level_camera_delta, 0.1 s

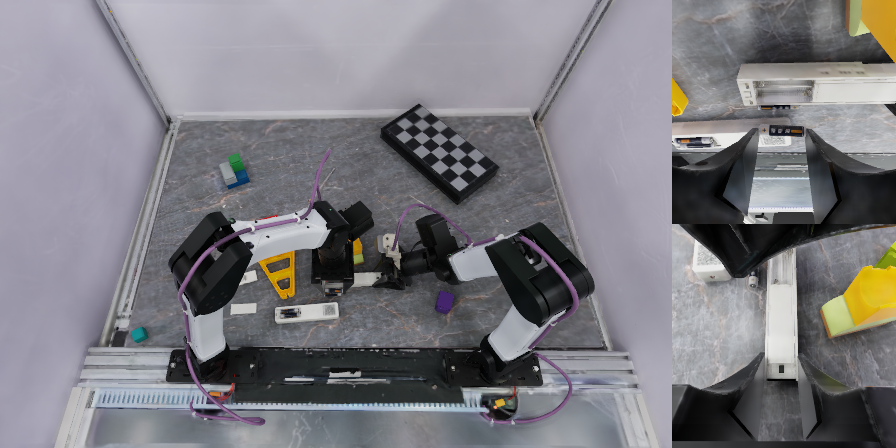R 70 929 369, -90 44 -2, -2 1 100, 29. L -30 907 338, 1 100 0, 100 -1 0, 43. Camera 953, -2 87 49, 100 3 0

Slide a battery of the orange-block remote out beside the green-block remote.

R501502500499502498489 L492492491502496501489
